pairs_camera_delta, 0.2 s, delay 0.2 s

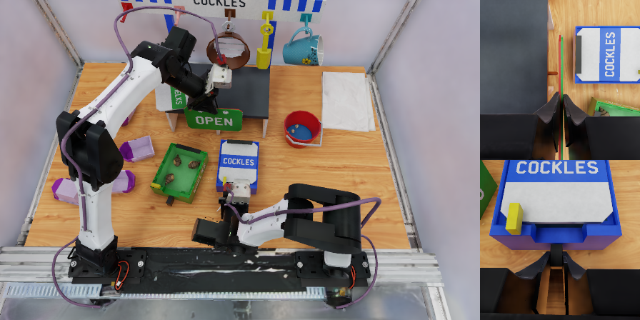R -12 108 882, 6 -68 73, 100 7 -2, 14. L -69 -146 832, 73 34 60, -6 90 -43, 5. Camera 855, 2 -46 -89

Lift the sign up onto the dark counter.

R: position x=+0 y=+0 z=+0 rotation rx=+0.0 ry=+0.0 rz=+0.1 grip=-14 | L: position x=-33 y=-5 z=-99 rotation rx=+24.4 ry=-13.6 rz=-13.2 grip=-5
